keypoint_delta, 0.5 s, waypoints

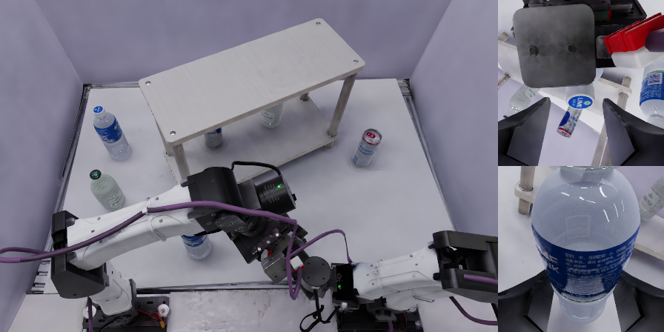R 52 803 337, -57 6 82, 74 -40 54, 57. L 15 682 309, 29 93 23, -77 37 -52, 56. Camera 942, 0 85 53, 100 0 0

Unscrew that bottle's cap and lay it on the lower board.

R500500500530484522470516478 L499504501505497502497500498
